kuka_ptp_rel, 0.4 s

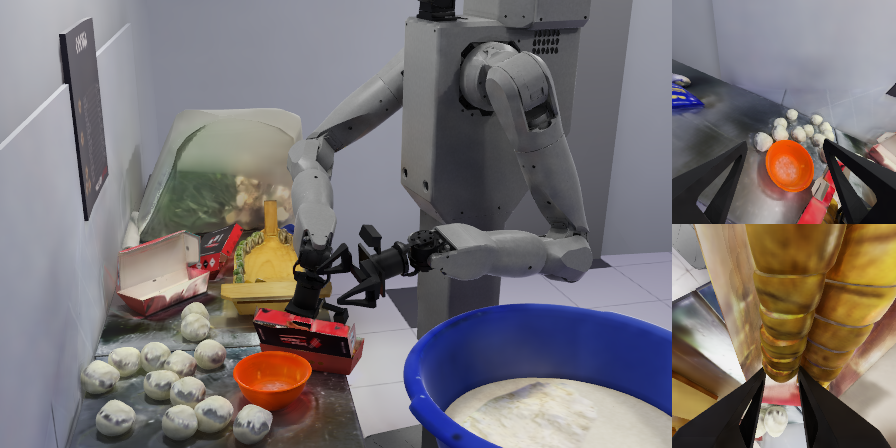R joints -52 -10 91 78 46 -19 79, 496 134 43, 20 -11 -97, 55 84 2, 38. L joints -23 6 18 -125 29 27 1, 492 372 278, 98 6 -19, 11 -96 27, 89. Camera 972 1695 919, -32 -88 -34, -94 35 0

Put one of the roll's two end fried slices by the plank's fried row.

R: PTP_REL {A1 -0.06, A2 0.12, A3 0.16, A4 -0.15, A5 0.20, A6 -0.15, A7 0.07}
R: GRIP(34.1)
